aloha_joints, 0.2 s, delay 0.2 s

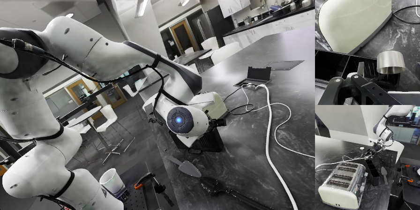R joints -26 20 15 -134 90 139 43, 557 28 130, 46 65 -61, 74 -66 -14, 80. Camera 326 -534 512, 12 95 -30, 84 -26 -48
[-0.448, 0.350, 0.267, -2.345, 1.563, 2.422, 0.749, 0.91]

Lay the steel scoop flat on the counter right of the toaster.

[-0.446, 0.345, 0.262, -2.347, 1.561, 2.417, 0.751, 0.91]
